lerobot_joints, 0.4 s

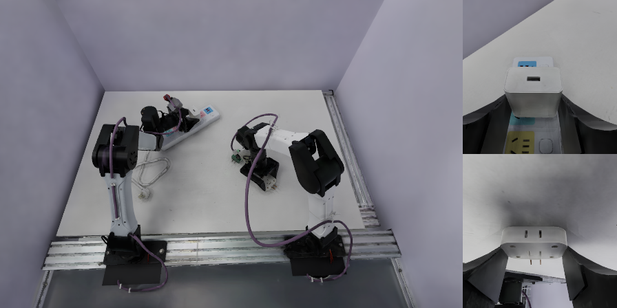R joints 33 116 77 -63 2 -13, 244 -167 15, -15 -15 -98, 72 -70 0, 65. L joints -5 132 70 58 50 5, 534 131 78, 58 -82 -4, -82 -58 -3, 54. Camera -123 -1 857, 51 -3 -86, -3 -100 2
{"right_j1.pos": 32.7, "right_j2.pos": 116.0, "right_j3.pos": 76.9, "right_j4.pos": -62.9, "right_j5.pos": 2.4, "right_j6.pos": -13.0, "right_grip.pos": 74, "left_j1.pos": -4.7, "left_j2.pos": 131.6, "left_j3.pos": 69.6, "left_j4.pos": 57.7, "left_j5.pos": 49.9, "left_j6.pos": 5.2, "left_grip.pos": 62}

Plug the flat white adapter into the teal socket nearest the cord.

{"right_j1.pos": 32.7, "right_j2.pos": 116.0, "right_j3.pos": 76.9, "right_j4.pos": -62.9, "right_j5.pos": 2.4, "right_j6.pos": -13.0, "right_grip.pos": 28, "left_j1.pos": -4.7, "left_j2.pos": 131.8, "left_j3.pos": 69.8, "left_j4.pos": 56.9, "left_j5.pos": 49.8, "left_j6.pos": 5.2, "left_grip.pos": 15}
